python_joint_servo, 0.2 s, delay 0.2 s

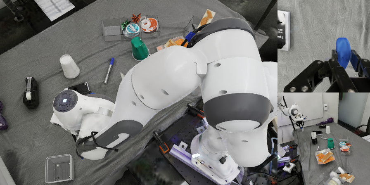R joints 63 8 -16 -138 5 148 -35, 347 367 156, 2 2 -100, -97 24 -1, 26. Camera 14 371 1055, 35 -29 -89, -65 -76 -1
arm.servo_j([1.103, 0.146, -0.286, -2.406, 0.089, 2.576, -0.615])
arm.gripper.move(0.026)

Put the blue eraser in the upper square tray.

arm.servo_j([1.085, 0.324, -0.173, -2.173, 0.089, 2.496, -0.732])
arm.gripper.move(0.000)
